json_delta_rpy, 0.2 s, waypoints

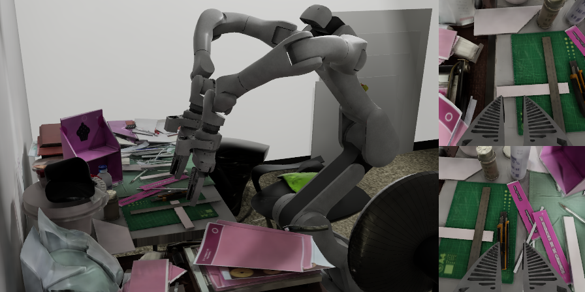R 529 -78 90, 35 3 -94, 7 -100 -1, 44. L 537 145 87, 27 -1 -96, -7 -100 -1, 38. Camera 973 1628 836, -32 -88 -34, -94 34 0

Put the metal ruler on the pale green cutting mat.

{"right": {"position": {"x": -6.4, "y": 56.0, "z": -13.6}, "rotation": {"roll": -0.5, "pitch": 0.0, "yaw": -2.0}, "grip": 0.37}, "left": {"position": {"x": -6.6, "y": 49.7, "z": 17.1}, "rotation": {"roll": -0.5, "pitch": -1.1, "yaw": -1.0}}}
